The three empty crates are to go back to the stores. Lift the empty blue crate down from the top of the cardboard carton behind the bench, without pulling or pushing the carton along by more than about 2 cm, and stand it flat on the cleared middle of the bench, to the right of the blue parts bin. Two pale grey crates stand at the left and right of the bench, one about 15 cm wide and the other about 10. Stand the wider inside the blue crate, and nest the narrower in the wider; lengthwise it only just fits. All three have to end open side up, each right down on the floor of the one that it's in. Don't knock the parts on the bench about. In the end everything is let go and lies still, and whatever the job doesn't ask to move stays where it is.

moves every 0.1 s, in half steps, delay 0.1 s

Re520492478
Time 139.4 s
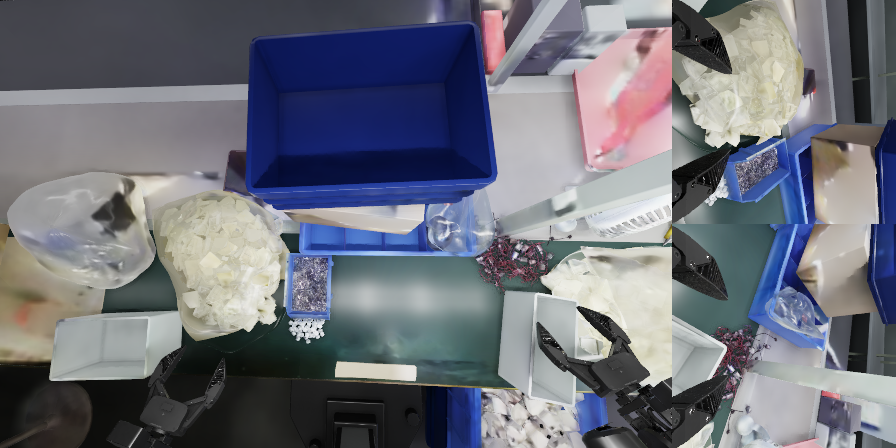C579 R610677234472559576594501534093e572669132 L412676214522557579596501472092e421639083

Re538484457
R500504496e547478446
R497504494e548474448
R497504494e548470450
R499504494e548466452
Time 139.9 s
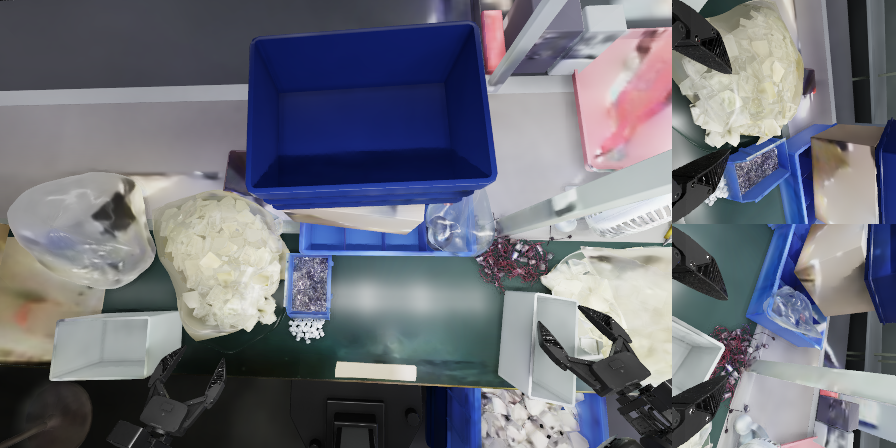C579 R610676234472558577594501534093e581664123 L412676214522557579596501472092e421639083

R503506494e556458447
R505508494e560452447
R503506494e562446446
R500506496e562440448
R500504498e551450459
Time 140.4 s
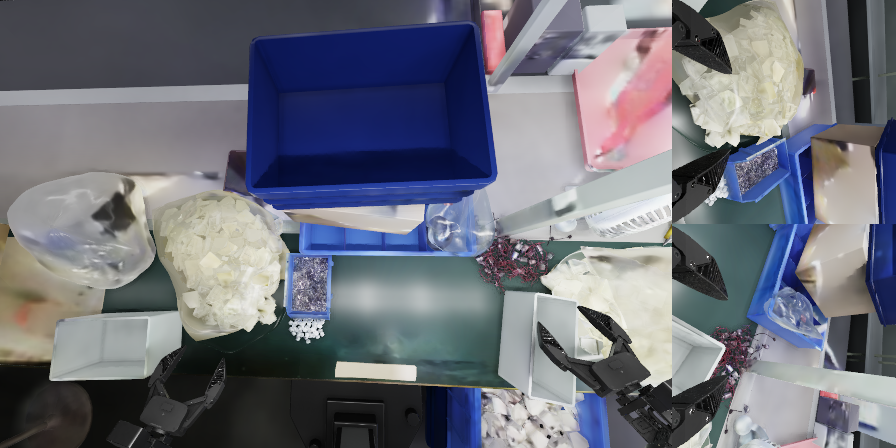C579 R610677234472558576594500535093e590657114 L412676214522557579596501472092e421639083

R498504498
hold
R496498502
hold
R496498500
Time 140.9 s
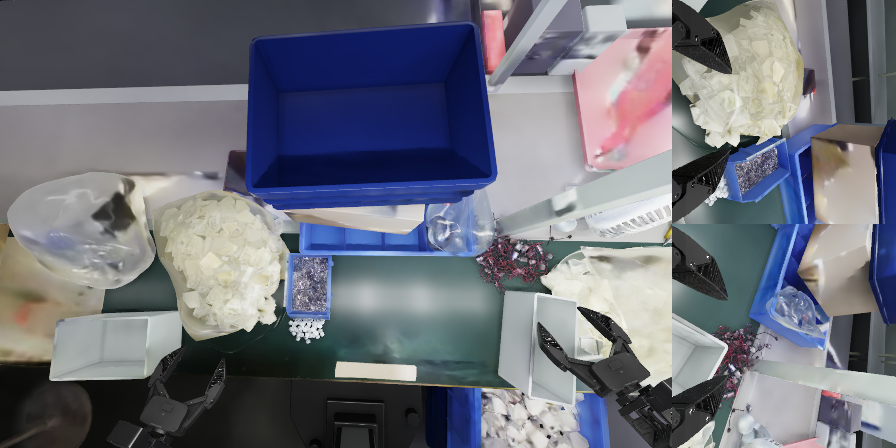C579 R610677233472559576594500534093e595653110 L412676214522557579596501472092e421639083

hold
hold
hold
hold
R479464516502504500468 L518464525502496500468
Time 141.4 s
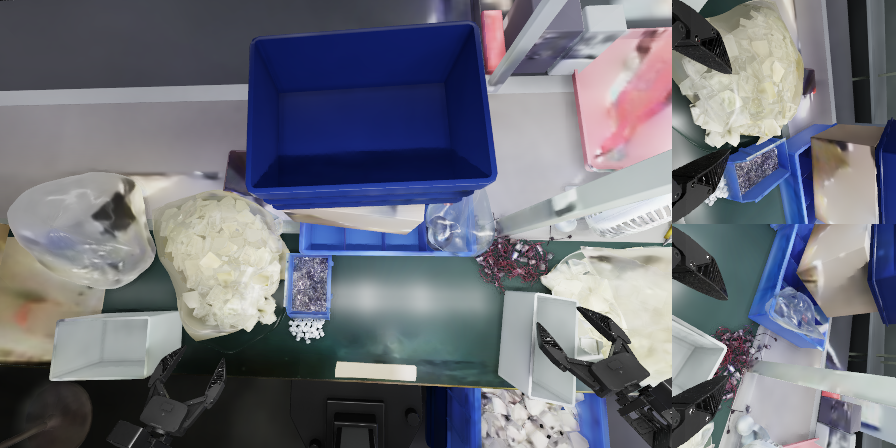C579 R610677233472559576594501535093e596652111 L412676214522557579596501472092e420640085

R459430532502510500468 L534430549502492500468
R442402545508508499473 L546398570508494501472e418582620
R442400545508508499487 L540392573510494503486e417604698
R442402543508508499500 L534394569506492505500e367548702
R440398545510508497500 L537378579511490507500e317456658
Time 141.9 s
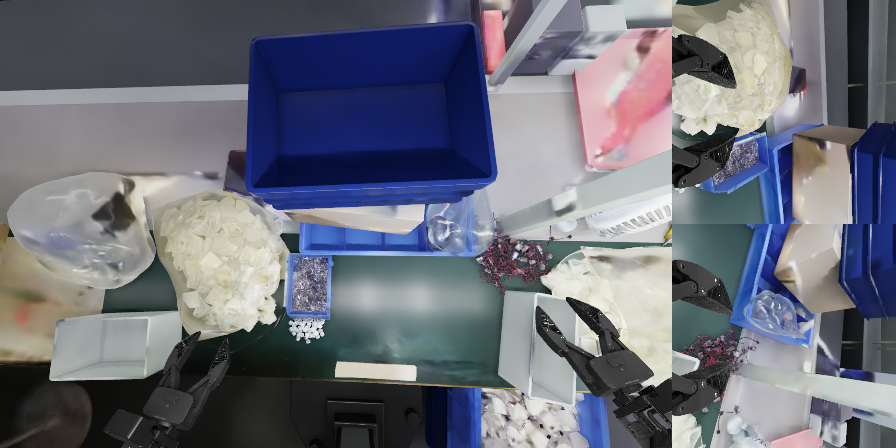C579 R600662240479559578597502525061e598655122 L421663224519556580598498479060e409652104

R440398545510508499500 L545370578506490505500e287386639
R447398541506510499500e593420572 L553364578500488504500e285346653
R443386541504514500500e610392563 L555370576494484501500e302318672
R431362542504516500500e623356554 L553384574490482501500e337296679
R425352543502520502500e625330553 L548400570490484505500e384282665
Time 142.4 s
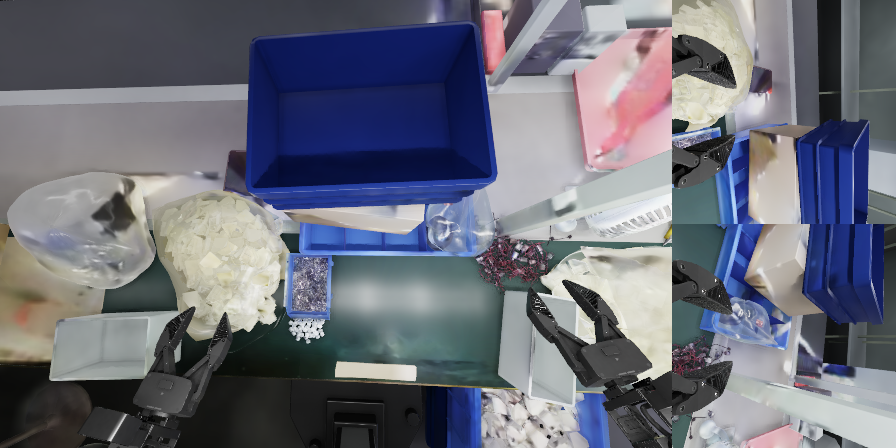C579 R589645250483553583598498521061e609646136 L431637240514549586599499485060e380636130

R425354539498522504500e617308556 L546412566495488506500e435282630
R431370536494524505500e599292558 L544418564501492506500
R439394535492522501500e574280548 L540418563503492506500
R450426543494514495500 L538426571500492504500
R456442546496508496500 L537430581500492504500
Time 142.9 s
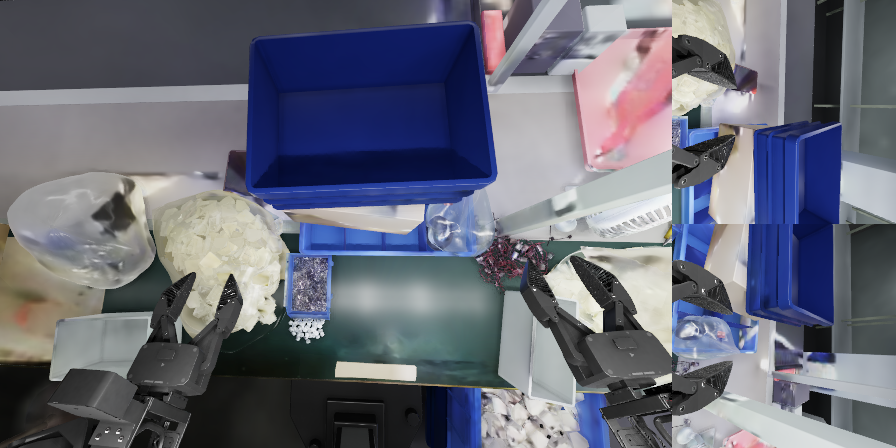C579 R572615261493551586600502507061e628606147 L443615257505551586600498495060e368585158

R480468528497506494500 L521458552500496504500
R487486531495504492500 L516474545498498504500
R478486542492504499500 L517482553494498501500
R473470555496504496500 L520470569496496500500
R481486534 L512482545
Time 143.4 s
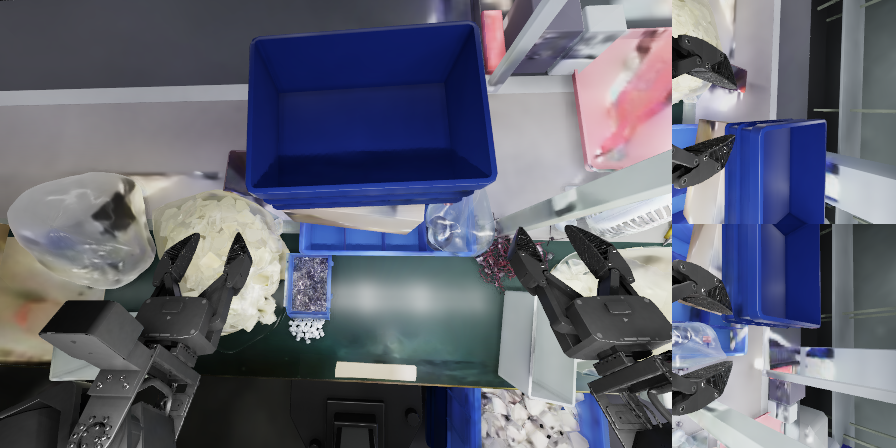C579 R565605271498553585600500502061e621562150 L449605272501554584600500499060e379560168

R485494537496500498500 L510490545496500500500
R482494552492502501500 L513496559492500501500
R480486566492502501500 L515488575492498501500
R486492543 L510494547e533488535
R492500543494500501500 L508498547496498500500e531494535
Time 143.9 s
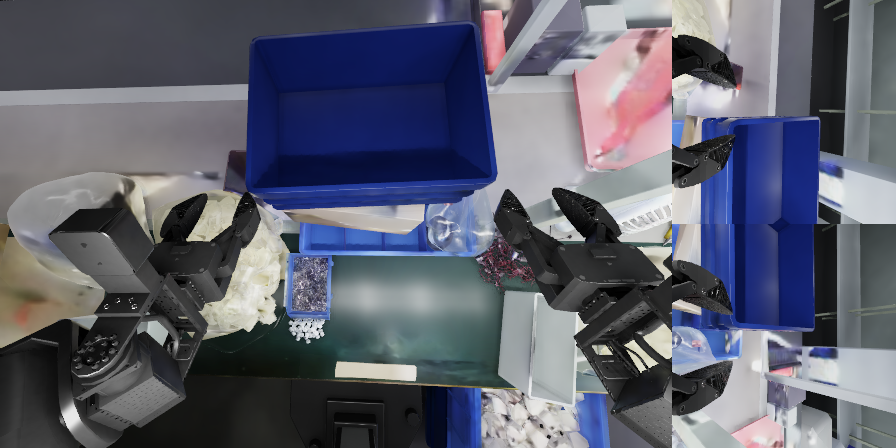C579 R561601283500557582600500501061e610548161 L452602285500558582600500500060e390551177

R487504553492500501500 L511502561492500501500
R486500567492500499500 L513498575490500501500
R490502543494500499500 L506498550
R492502545494500501500 L508500549494498501500
R489504555492500501500 L511502561492500499500
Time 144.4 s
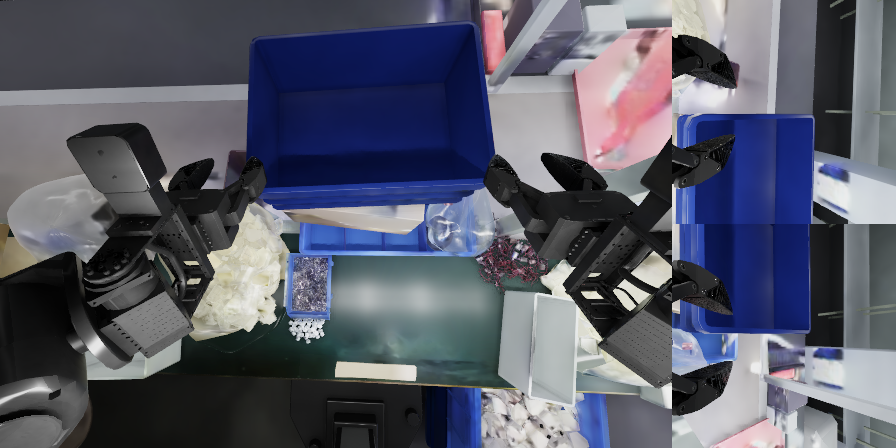C579 R558602295500562579600500501061e599544171 L454602299500563578600500500060e400549186

R488502565492500499500 L512498571492500501500
R490502543494500501500 L506500550
R493502537494500501500 L507500540496500500500e533516533
R495502535 L507502538494500499500e531518533
R493500535496500500500 L507500538
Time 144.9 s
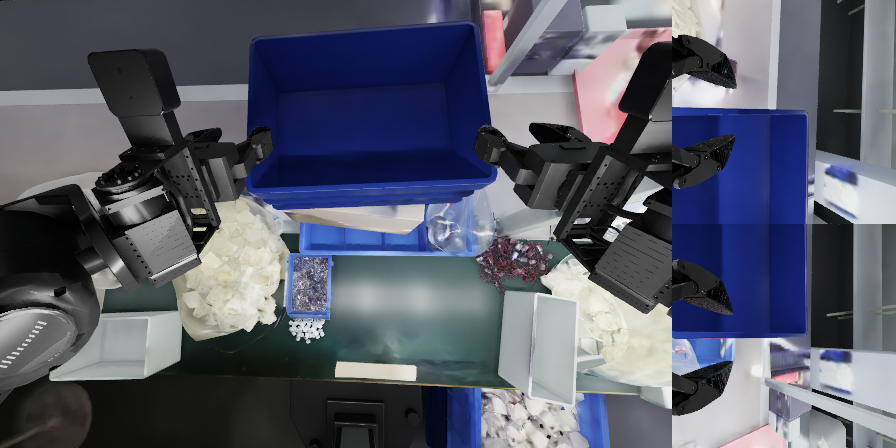C579 R556602307500566575600500501061e589544182 L456603311500567574600501500060e411550195

R494502525 L509500529498500498500
R494502521 L506502524496500500500
R495502516496500500500 L504502520
R495502512 L503500516
R497498512 L501502512
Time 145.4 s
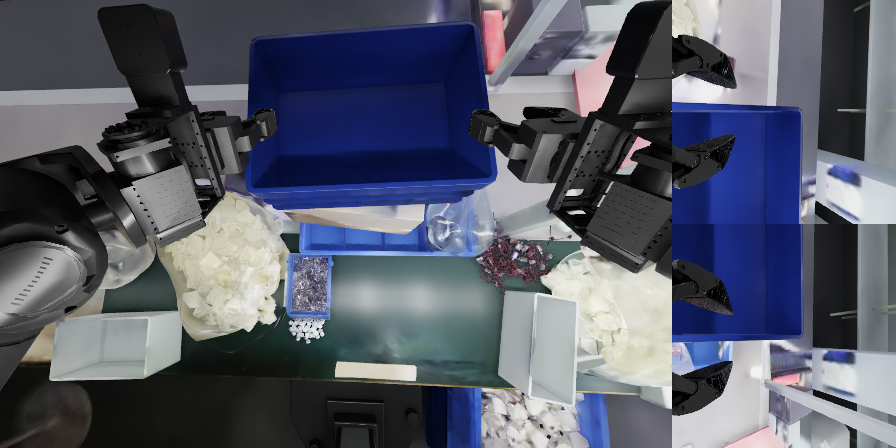C579 R555602313500568573600500501061e583545188 L458602318500569572600500500060e419552200

R497502508 L503502510
R497502508 L501502510498500500500
R497502508 L501502510e512518517
R497502508498500500500 L501502512e509518515
R496502504 L506502505
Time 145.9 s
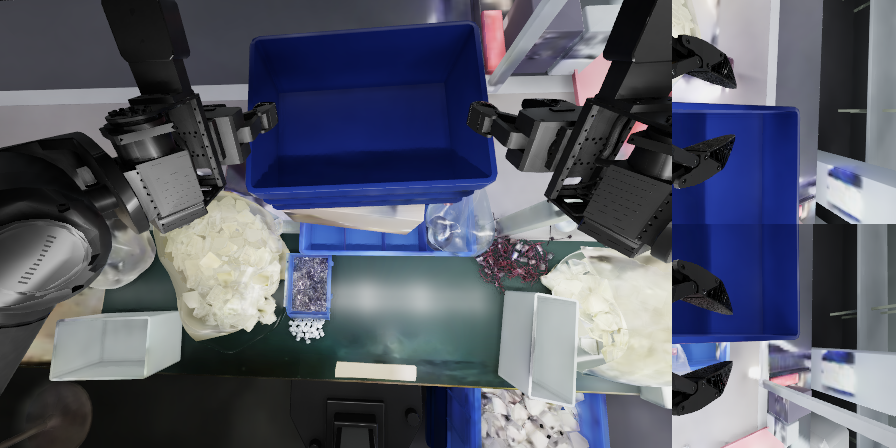C579 R555602315500569573600500501061e581546190 L458603320500570572600501500060e421554202

Re503508506
Re506508503
hold
hold
hold
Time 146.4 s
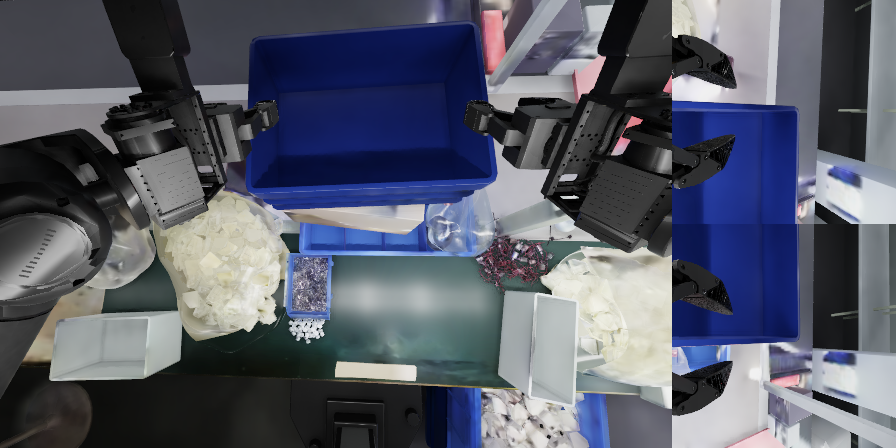C579 R554602316499569572600500501061e580547192 L458603321500570572600500500060e422555204

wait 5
R500524518500500500476 L498524518498500500476
R497548538500500500476 L497548536498500500476
R494560541498498500481 L494558541498498500481
R496562541498498500492 L492558541500498500493
R497552540 L492552541
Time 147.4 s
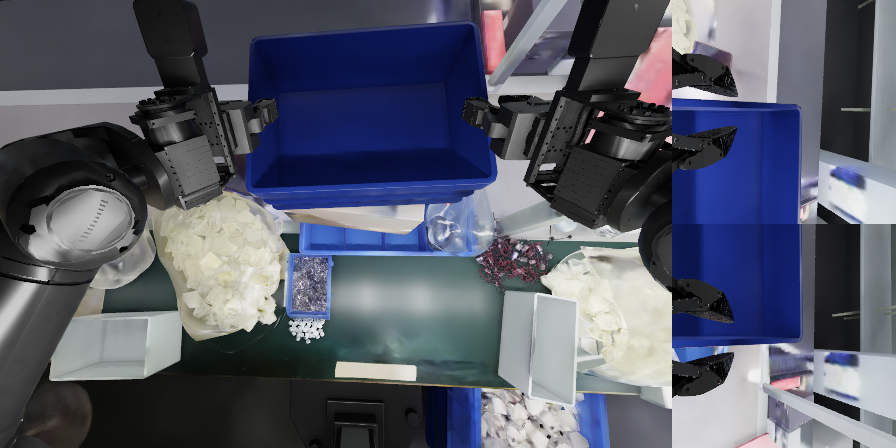C579 R553610322499569572600500501039e578552197 L459611327501570571600499500037e426560208

R497550536 L493550535
R496536526 L494534525
R499518512500500500464 L495516512500498502463
R498506504500500500464 L496504504500498502463
R498500500500500500473 L498500502500500500472
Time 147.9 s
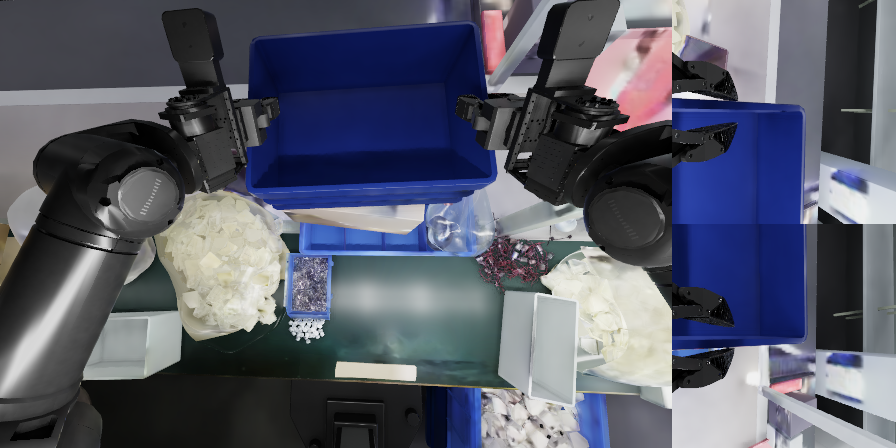C579 R553618329499569572600500501018e574558202 L458619333500570571600500500018e432566212

R496500500500500500492 L496500502500500500492
hold
hold
hold
R499470484 L499470484
R497440470 L497440470
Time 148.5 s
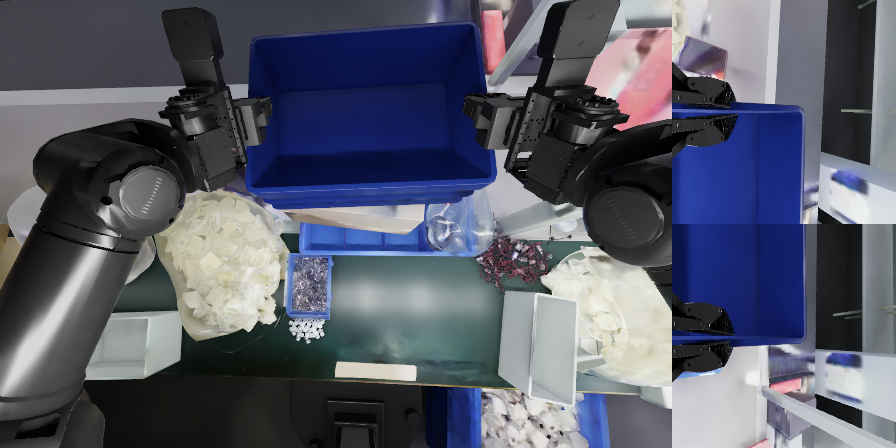C579 R553618328499570572600500501004e574558202 L457619333500570571600500500003e432566212

R500446480e519482482 L500446480e479480488
R502464500e513498493 L502464498e490496497
R500490502 L504490500
R500496502 L502496500
R502490504 L502492502
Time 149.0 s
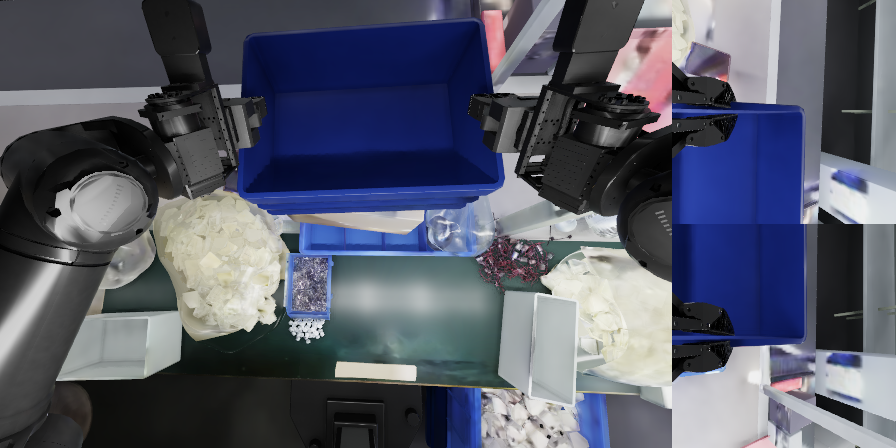C579 R553612325499570571600500501004e576555200 L457613329500571571600500500003e428563210

R502490504 L504492502
R500492502 L502492502
R500494502 L502494502
R500496502 L500496500
R502496502
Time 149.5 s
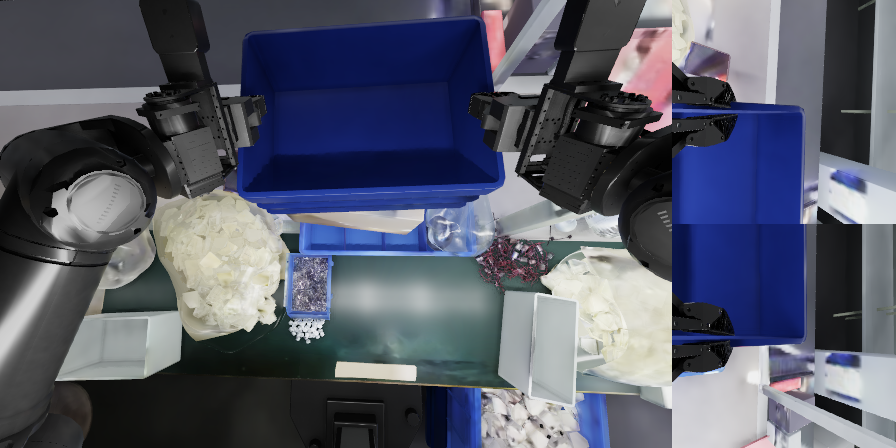C579 R553611325499570572600500501004e576555199 L457612329500570571600500500003e428563210

hold
hold
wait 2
R510500471 L510500473
R519500442 L519500446
R524500426 L526500431
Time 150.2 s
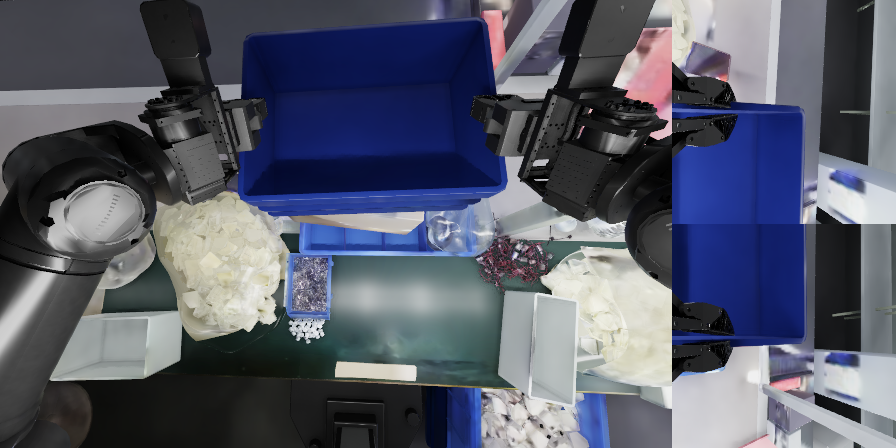C579 R554611322499569572600500501004e580554197 L458612326499570571600500501003e425562208

R514498449 L518500452
R514500449 L516500452
R517502438500502500497 L517502442
R522502426 L524502432500504500497
R514502449 L516500452
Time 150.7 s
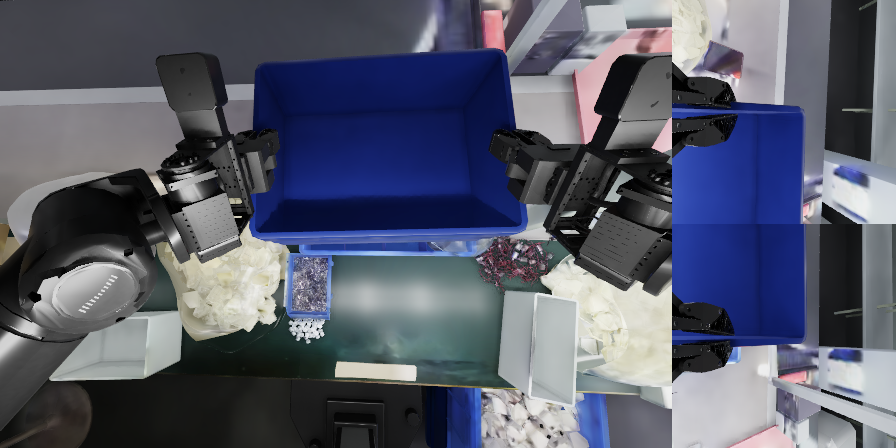C579 R559611307500569572600500500004e594550185 L464612312500570571600500500003e413558202

R514500449 L516500452
R519500438 L519500442
R522502428 L524500432
R514502451 L516500452
R514502451 L516500454e477510492
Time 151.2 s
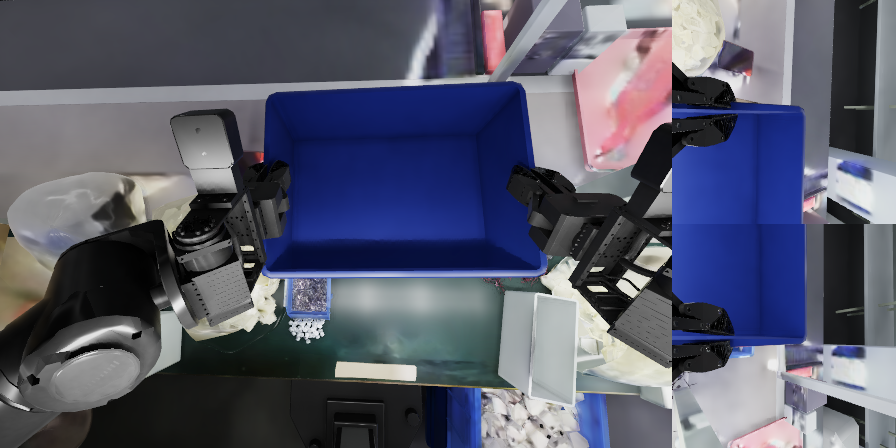C579 R564611292500569572600500500004e605551173 L468612298501570571600500499003e406556197

R519502438500502500497 L519500444e475512490
R522502426 L526502433498504500497
R514502449e537530465 L518504452
R514500451e535534467 L516500452
R517500440 L519500442
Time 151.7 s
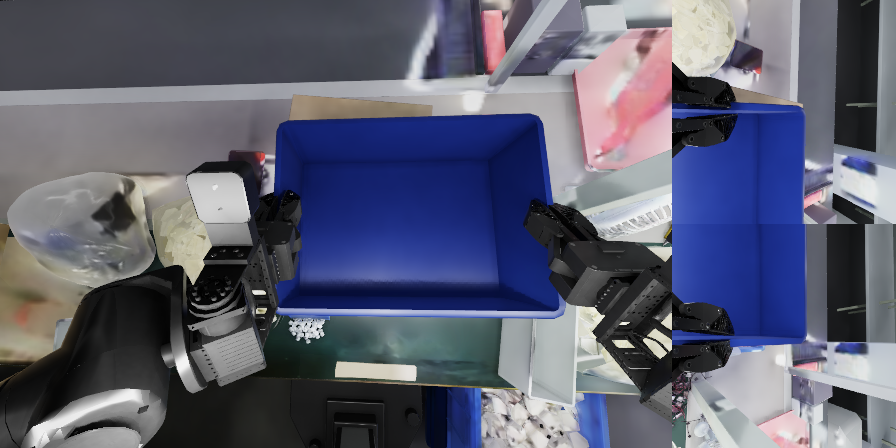C579 R568611278501569572600500499004e615556162 L473612285501571571600500498003e402557194

R522502428 L522502432
R514500451500502500497 L516500454e486510495
R514500451 L516500454e488510497
R519500438 L521502444500502498497
R522504428 L524504432
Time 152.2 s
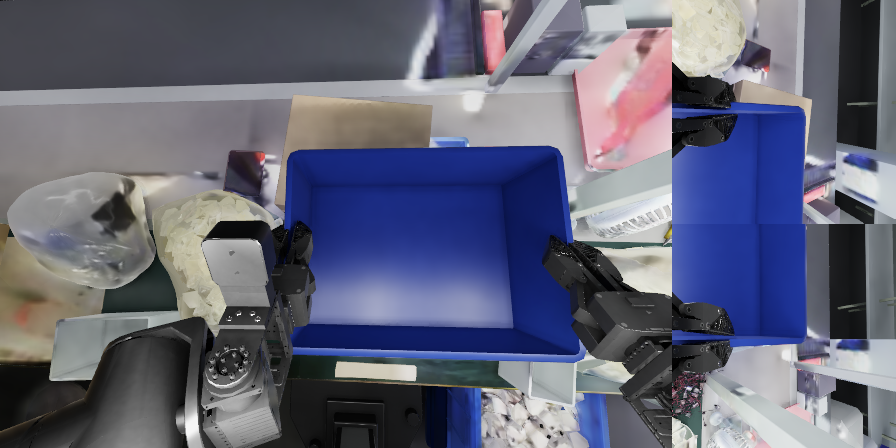C579 R573611264502569572600500498004e623567152 L478611272502571571600500498003e399557193

R512500453 L514500455
R512500453 L514500455
R519504438 L519502442
R520506430500502500497 L522504434502502502497
R512502455 L514500457
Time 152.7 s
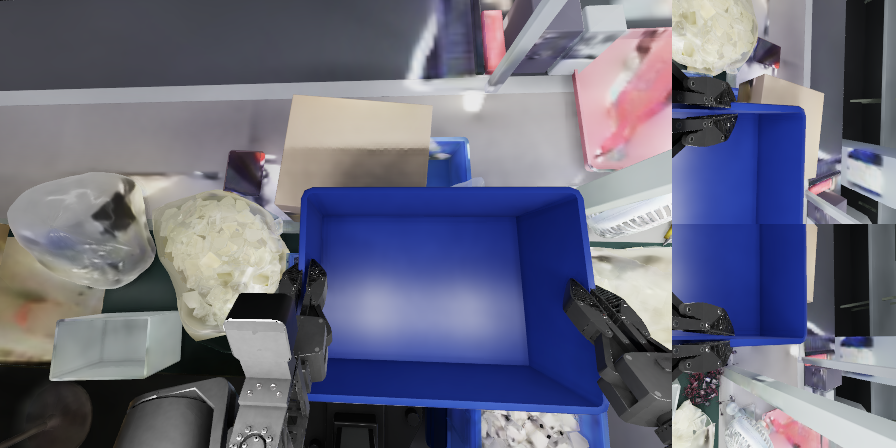C579 R578611248502570571600500497004e629588146 L483612257503571571600500496004e399556191

R510516459 L513516461
R514534451 L516534452
R513546445 L515548444
R509532463e493548470 L509532465
R504542476e495532460 L506544475e510496505
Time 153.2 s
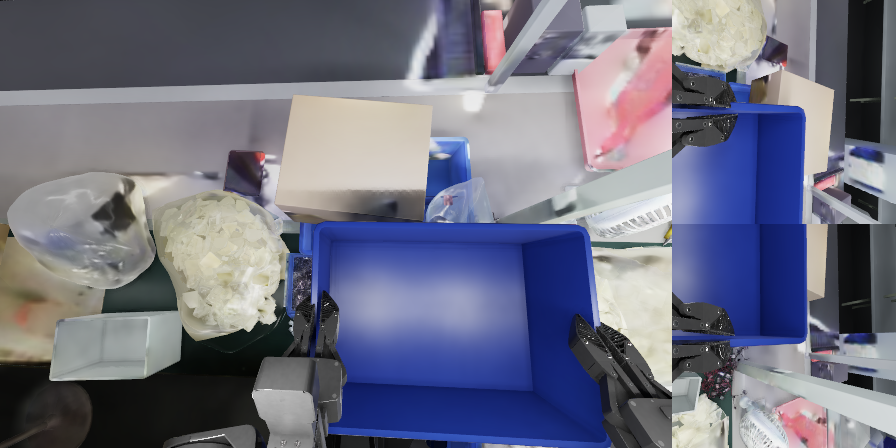C579 R582617237502569572600500496004e628612144 L486618246502570571600500496004e401555193

R506560477 L506560479e517498513
R504578472 L502578472
R502552480 L500552482
R500550482e490520455 L501554484
R502562482e485524443 L505564484
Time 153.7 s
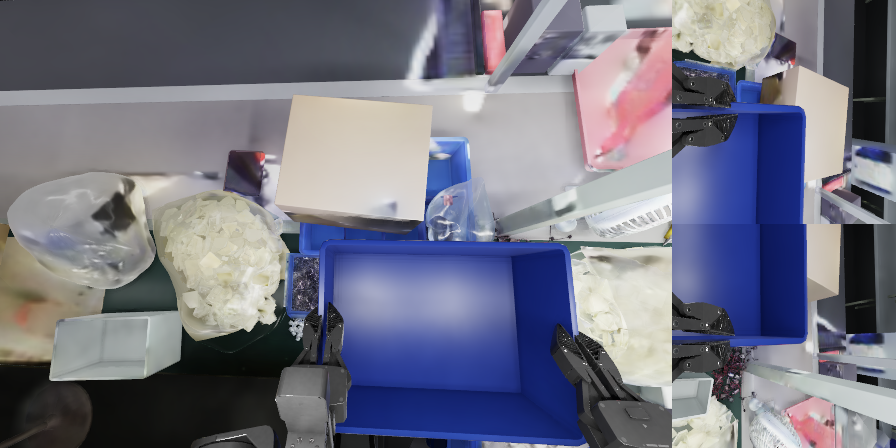C579 R583630232502569572600501496004e624624136 L487630241503570572600500496004e407555196

R506578471 L504582474e548500526
R502554478 L500558480e539488511
R499552486e482520459 L499554486
R499564488e474526452 L499562488
R500580480 L500580482
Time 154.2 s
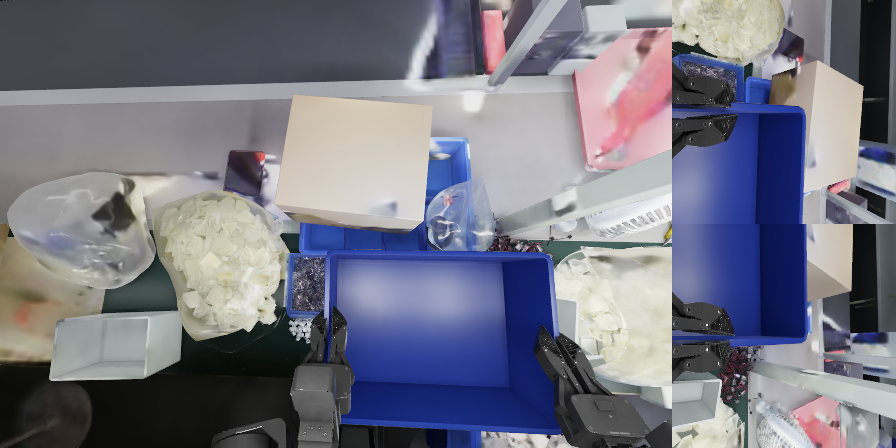C579 R584644229502569573600500496004e619632126 L488644238503569572600500497004e417556202

R499554484 L499558486
R497554490 L497558490
R499564494 L500568496e548530526
R497578492e447548466 L497584494
R496550496e471518470 L495556494
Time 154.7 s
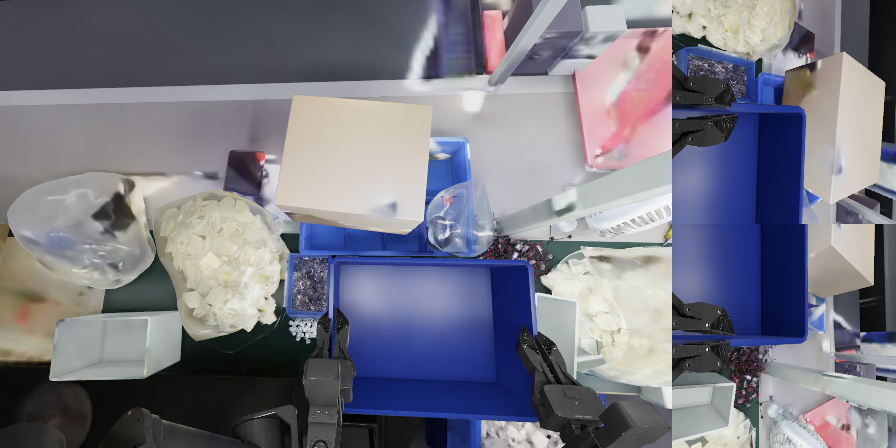C579 R584660227502569572600500496005e608644118 L489659236503569572600500496004e429563209

R495550492 L495558494
R498564496 L498568496
R497578494e442530461 L498582496e527574528
R496548496e482492459 L498556496e502558518
R495550490 L495560494
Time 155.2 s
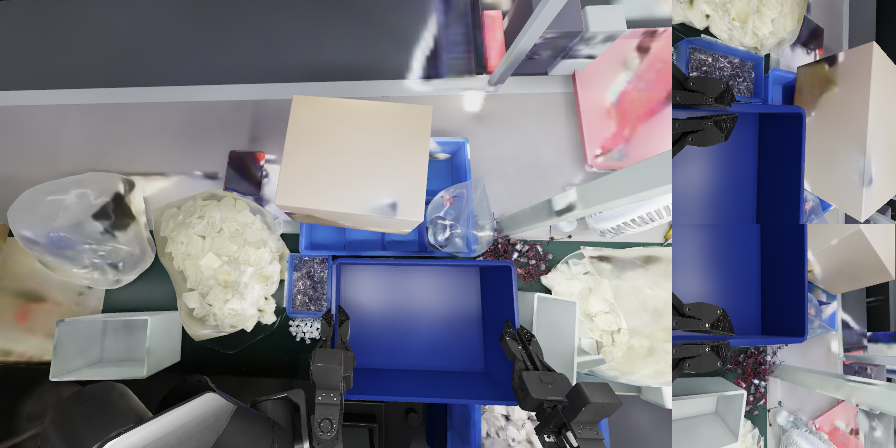C579 R584674227502569572600501496005e597651111 L489674236503569572600500496004e439575215

R495564494 L496570496
R495574492e486482455 L495578494
R493554491e501478468 L495558494e491560509
R495548490 L497548492e476558506
R495542494 L498546496
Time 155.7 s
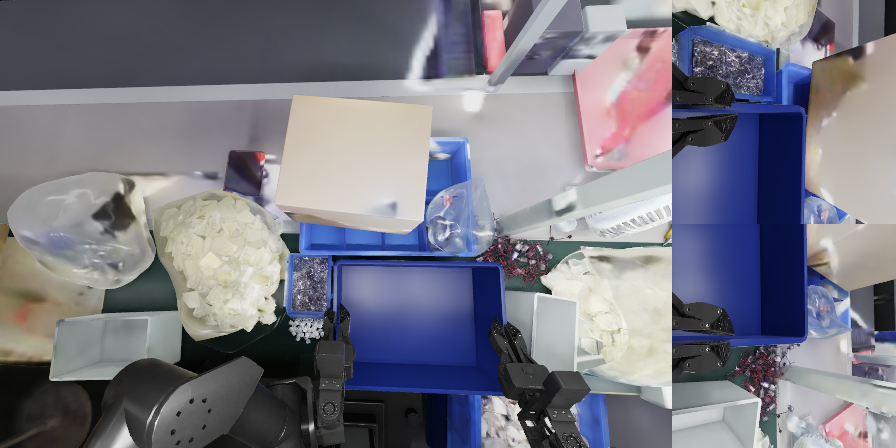C579 R584688227503569572600500496005e594648102 L489688236503569572600501496004e441588218

R495540494 L497542494
R495532494 L497536494
R497526494 L497528494e480534500
R497522494 L500524496e474532498
R497518494 L500520496
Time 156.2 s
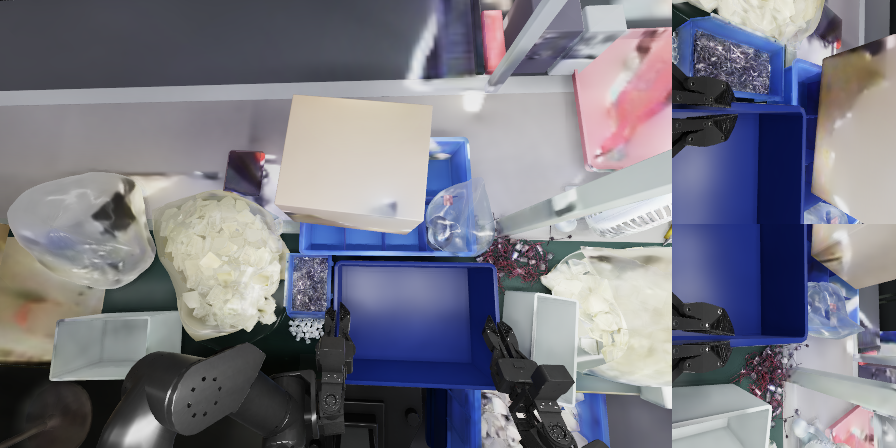C579 R584695227503569572600500496005e594647100 L489695236502570572600501496004e439597218

R498512496 L500516496
R498510496 L500514496
R498512496 L499514494e482518498
R498512496 L499514494e478520498
R498512496 L500514496
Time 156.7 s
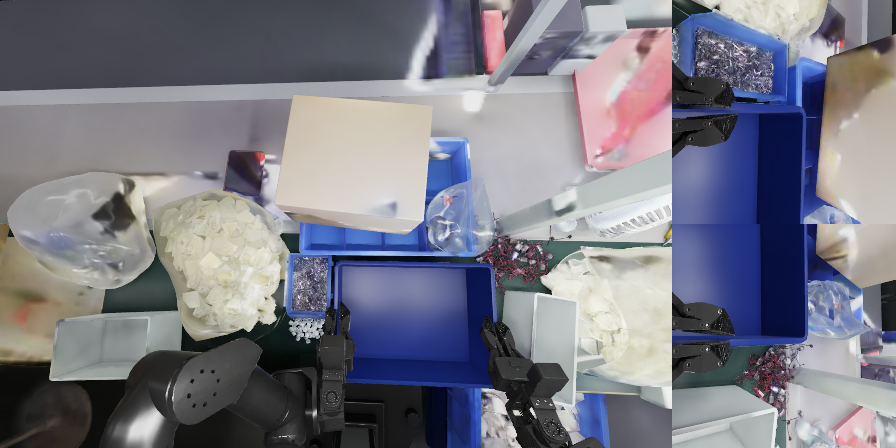C579 R584698227502569572600500496005e594646099 L488698236502570572600501496003e437602218

R498506496 L500510496
R500506496 L501506494
R500504496 L501504494
R499504494 L499504494
R499504494 L499504494
R499504494 L499504494
R500504496 L500504496
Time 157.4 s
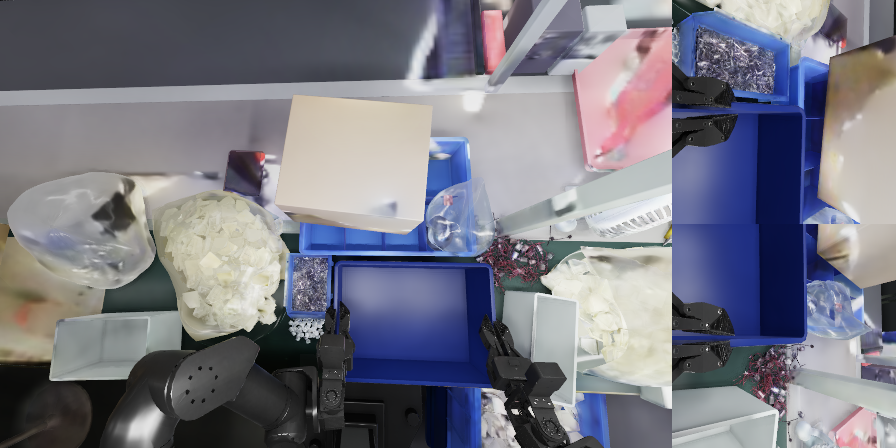C579 R584699227502569572600500496004e594646099 L488700236502570572600500496003e435604218

R500502496
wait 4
R500502500500500500517 L500500498498502500517
R500502500500500500517 L500500498498502500517
R498500500500500500514 L500500502500500500514
R496498502500500502506 L498500504502498500506
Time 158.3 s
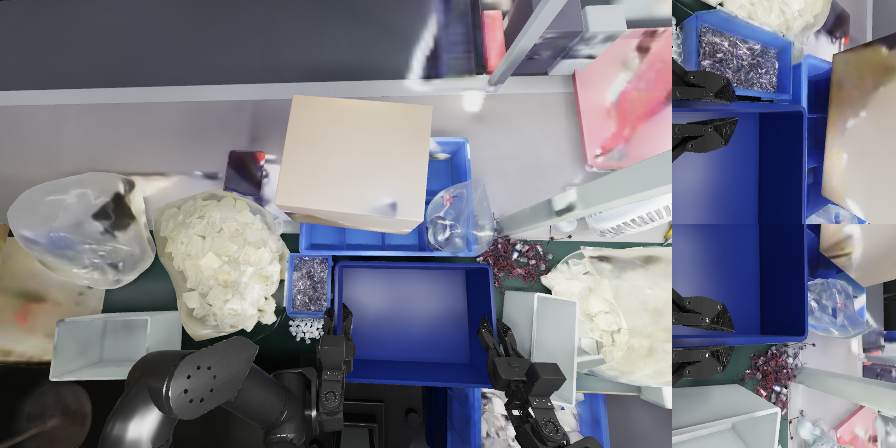C579 R584700226503570572600499496016e594646099 L489700235504571571600500495016e435604218

R494498503
R496496502
hold
hold
R500454502 L498454500
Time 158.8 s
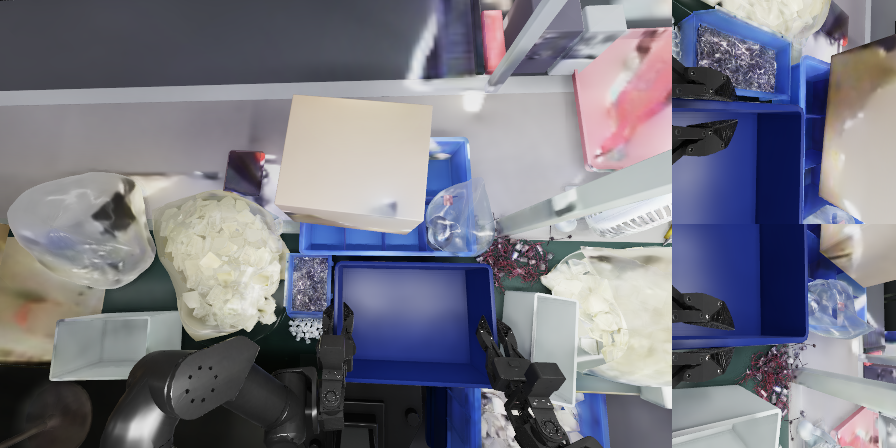C579 R584700226503570572600500496020e594646099 L489700235503570571600500496019e435602218

R500408502 L498408500
R521406510506500497536 L488400505502500498535
R537438509506500495536 L470420505502500498535e441432489
R540464499500502498528 L456434504500500500528e434436484
R526474500500502498511 L470454505500498498511
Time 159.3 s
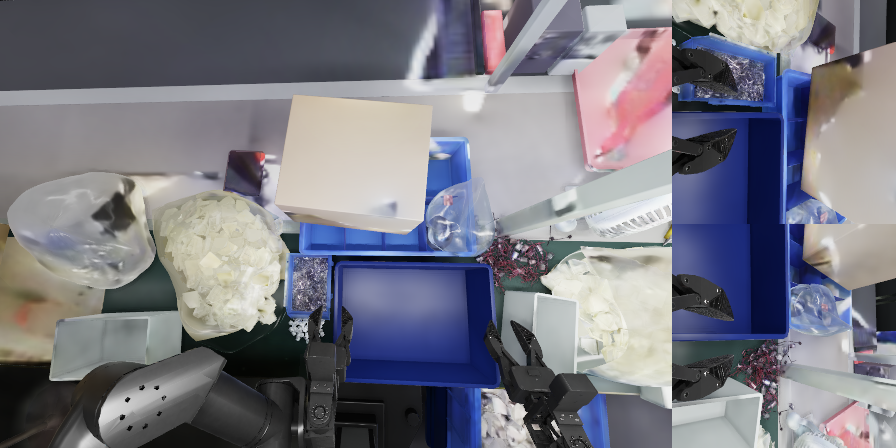C579 R586685226502570571600501497049e595647102 L484683235503571571600500495048e427590217

R532478497 L458466504500496500500
R535480489498502500500e528472496 L442474499500494500500
R543478486e534464493 L428470498500492500500e447452472
R535486489496502498500 L450480498e472460480
R531494483494502499500 L448488499498494500500
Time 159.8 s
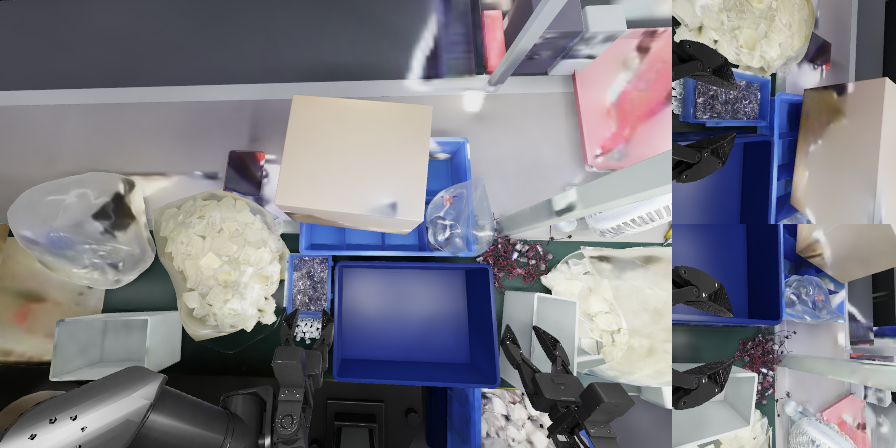C579 R594679224503570571600501495055e600643102 L472675235501571570600500499054e414580211

R536496479494504499500 L436496498498492500500
R544494476494506499500 L419498495498488500500
R530496481494504501500e519466484 L444498497500492500500
R530498481494504501500e521462482 L444498497498492500500
R536504473492504499500 L435496496498490500500
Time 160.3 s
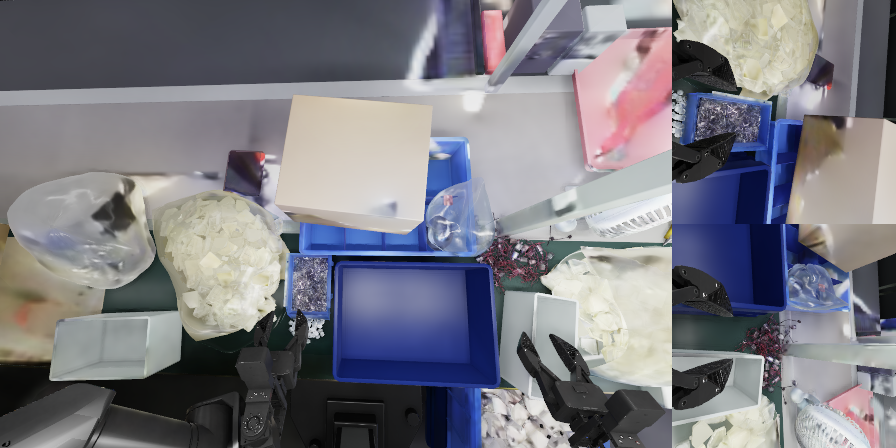C579 R601678220505573568600501492055e603639100 L458675234497572569600499505054e403574205

R541504468492504499500 L419496495498488500500
R528502479 L446496497500492500500
R530502479494504501500e511470485 L442496499500490502500
R534502473492504501500e513464483 L436496498498490500500e438486431
R541502468492506501500 L421496495498488500500e428482412
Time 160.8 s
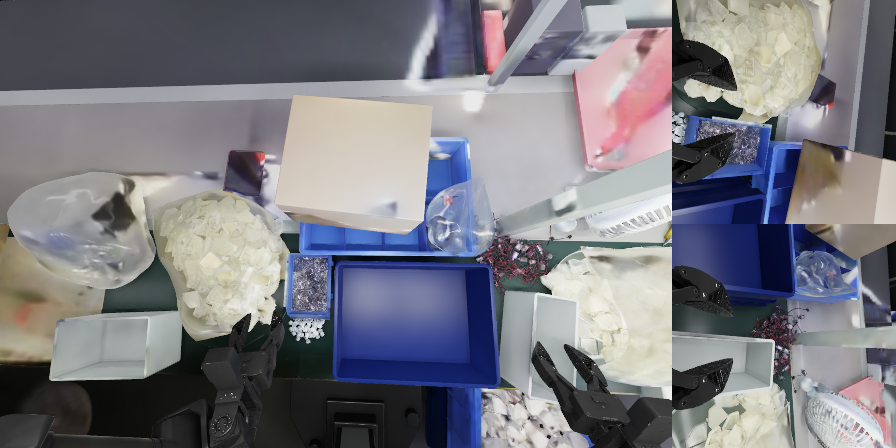C579 R609678214506577564599501489055e605633097 L443674232492573568599500512054e392570194

R528502477494504501500 L444494499500492498500
R530502479494504501500 L444494497500492500500
R534502475494504501500e509466485 L433494496500490500500
R542500470492504501500e511458483 L421496493498486500500e472470428
R528504475492502499500 L444496497498490500500e477482444
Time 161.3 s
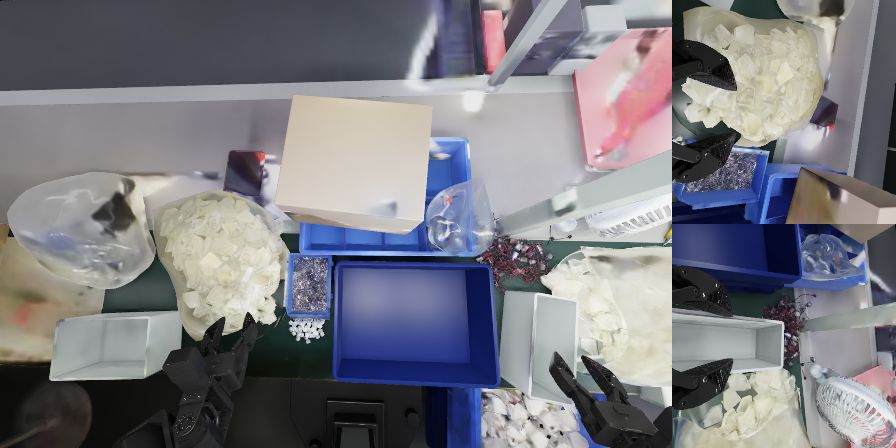C579 R617678209508580560599501486055e606627094 L427674231488575565598499519054e382564178

R528502479494504499500 L446494497500488500500
R530502475494504501500 L433494492500486500500
R538500471492504501500e507466489 L421498487498482500500
R528500479494504501500e509464489 L443496493500488502500e495484460
R523500482 L445496491500486500500e493490460
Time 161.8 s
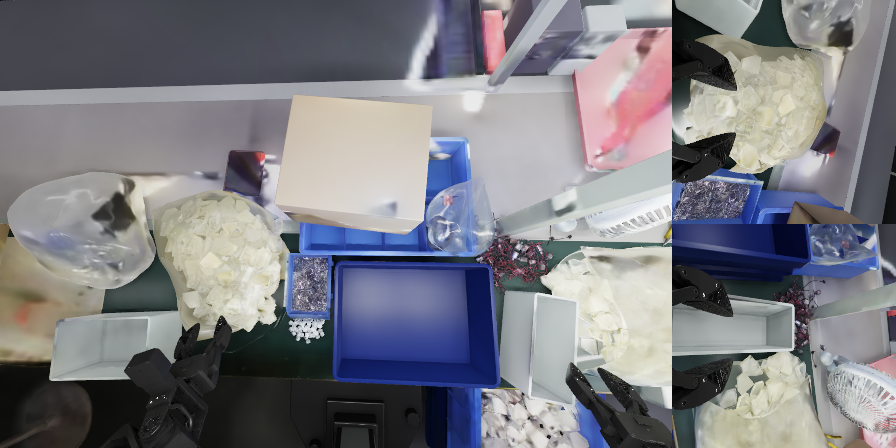C579 R624678203509583555598500483055e608622092 L412674228481576562595499530054e380558166

R521502482496502500500 L434498484500480498500
R528502479494504499500 L422498481500478500500
R519502486e508474497 L447498487500486500500
R508500495e506476495 L446498485498482500500
R499502494 L436498479498476500500e495496462
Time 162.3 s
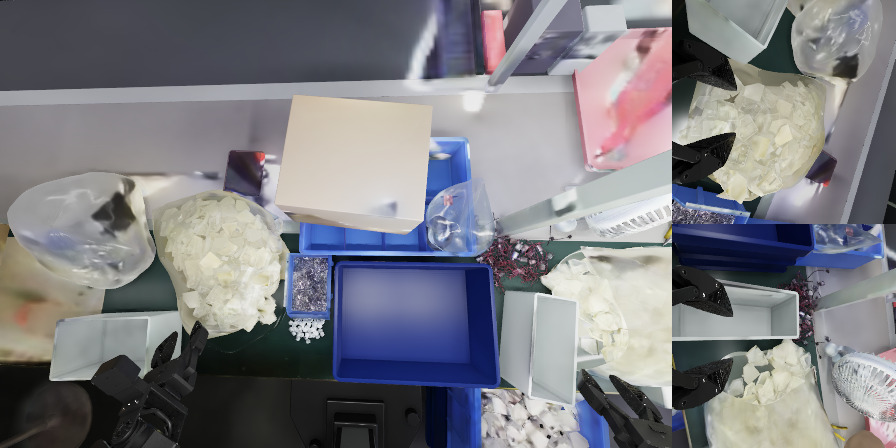C579 R629678200510584553598500481055e609617091 L398674224474577558590498544054e379554158

L428498476500474500500e492496459
L429500472500470498500
L431502470498468498500
L444500479500476498500
L446498477500474498500
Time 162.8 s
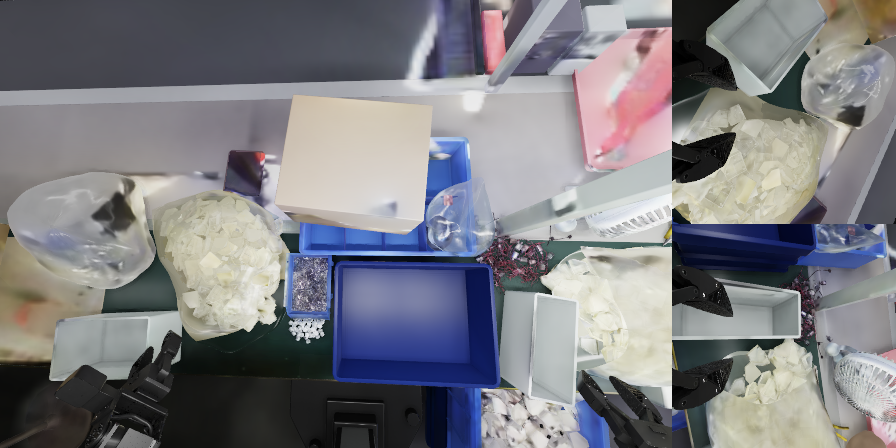C579 R629679199510585552598500481055e609616091 L382675217462579548577498564054e379553151

Re504488500 L437500467500468498500
Re504488498 L452498478500476500500
L452500476500474498500e491510471
L443502471500468498500e491512467
L456500478500476498500
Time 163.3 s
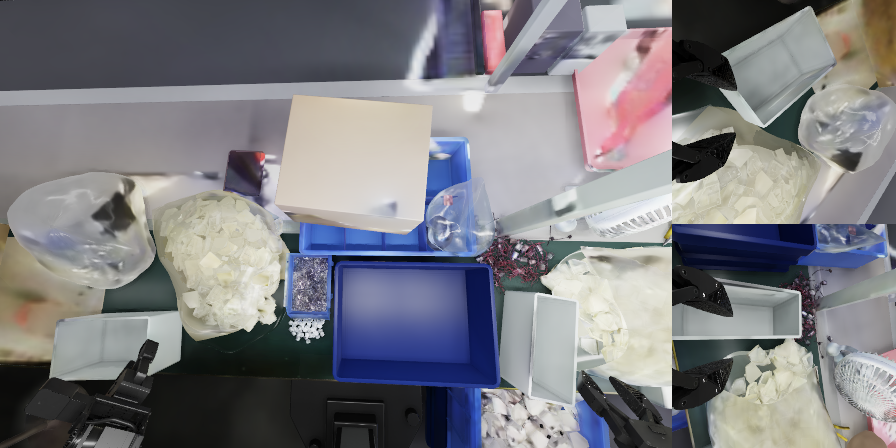C579 R629679199510585552598500481055e609614090 L369676209453581536559498581054e378553145

L456500478500476498500
L443502469500470498500
L452500478500476500500
L454500478500476500500
L445502471500470498500
